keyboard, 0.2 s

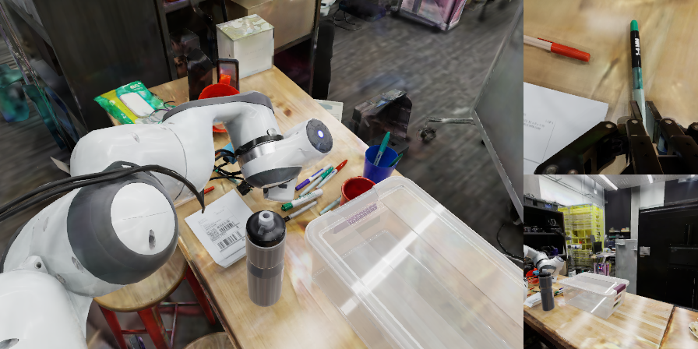R -45 756 670, -46 81 36, 63 1 77, 11. Camera 772, 0 73 68, 100 0 0

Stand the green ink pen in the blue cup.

> d3 r22 s2 x11
